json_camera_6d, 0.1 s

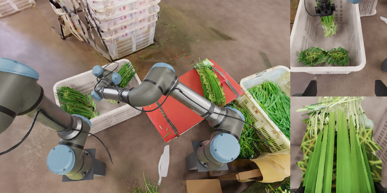R -220 -88 1343, 30 28 91, -59 -69 41, 86. L -701 25 826, 53 18 83, 42 79 -44, 88. Camera 1387, -2 -48 -88
{"right": {"position": [-0.220, -0.088, 1.343], "rotation": [-0.747, 0.663, 0.040, -0.594, -0.694, 0.406], "gripper": 0.086}, "left": {"position": [-0.701, 0.025, 0.826], "rotation": [0.736, -0.580, -0.348, 0.417, 0.794, -0.442], "gripper": 0.088}}

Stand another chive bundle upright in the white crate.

{"right": {"position": [-0.205, -0.080, 1.376], "rotation": [-0.674, 0.707, 0.215, -0.595, -0.692, 0.409], "gripper": 0.046}, "left": {"position": [-0.700, 0.025, 0.826], "rotation": [0.735, -0.581, -0.349, 0.417, 0.794, -0.442], "gripper": 0.088}}
